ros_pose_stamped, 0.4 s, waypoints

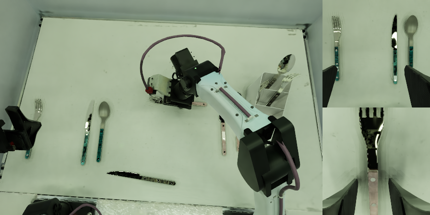R 399 -56 20, 1 33 -94, 100 -4 0, 40. L 239 348 268, 74 0 -67, 1 -100 1, 88. Camera 157 -4 749, 28 2 -96, 6 -100 -1
right_pose: {position: {x: 0.3988, y: -0.0557, z: 0.0201}, orientation: {x: -0.712, y: -0.682, z: -0.120, w: 0.116}}
right_gripper: {position: 0.0398}
left_pose: {position: {x: 0.2386, y: 0.3479, z: 0.2679}, orientation: {x: 0.914, y: 0.004, z: 0.406, w: 0.001}}
left_gripper: {position: 0.0883}

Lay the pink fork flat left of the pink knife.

right_pose: {position: {x: 0.3995, y: -0.0549, z: 0.0190}, orientation: {x: -0.714, y: -0.679, z: -0.127, w: 0.111}}
right_gripper: {position: 0.0404}
left_pose: {position: {x: 0.2384, y: 0.3478, z: 0.2676}, orientation: {x: 0.915, y: 0.007, z: 0.403, w: 0.003}}
left_gripper: {position: 0.0886}
